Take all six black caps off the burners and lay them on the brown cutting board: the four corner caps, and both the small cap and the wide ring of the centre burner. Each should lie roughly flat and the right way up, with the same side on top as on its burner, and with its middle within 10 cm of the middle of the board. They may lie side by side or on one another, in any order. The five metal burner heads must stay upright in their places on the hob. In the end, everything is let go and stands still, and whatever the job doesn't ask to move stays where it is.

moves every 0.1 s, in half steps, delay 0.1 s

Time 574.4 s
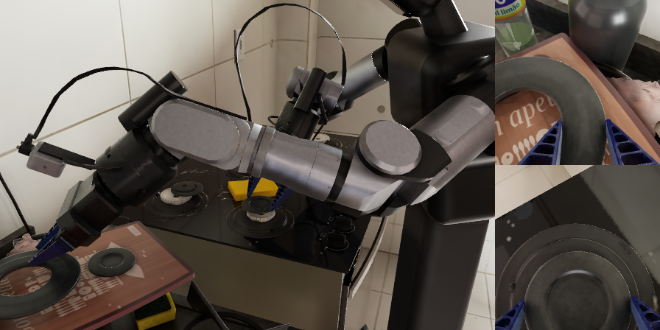C523 R505618477454581464439501579082e551578559 L423587383420558486482499598037e542555388

R502514501 L502524497
R498506499 L501510498
R499504502 L500506500
hold
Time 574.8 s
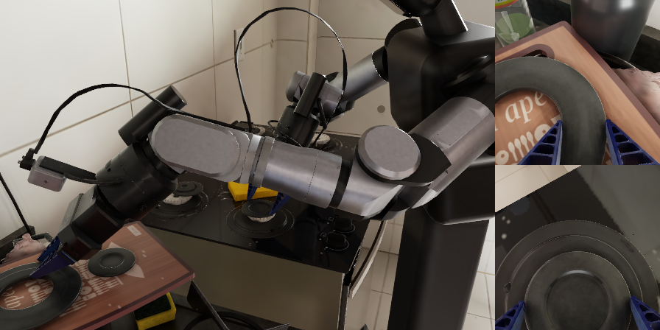C523 R505620477454581464439500579082e552579560 L423591382420558486482499598037e542557388

hold
hold
hold
R499500497500498500514 L500500500498500499514
R499500497500498500514 L500500500498500499514
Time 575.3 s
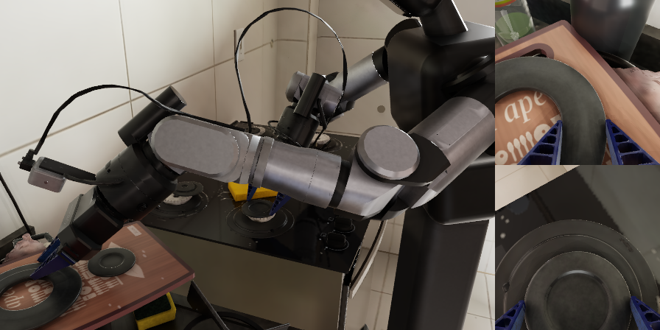C523 R505620477454581464439500579083e552579560 L423591382420558486482500598038e542557389

R500500500500500500511 L502502501501498498510
L503506499
hold
hold
